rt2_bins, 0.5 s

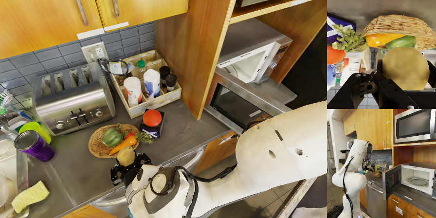R 614 414 133, 85 -18 -49, 20 98 -1, 62. Camera 337 463 769, 46 -38 -81, -64 -77 0

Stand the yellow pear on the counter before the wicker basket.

0 131 129 83 126 113 129 190
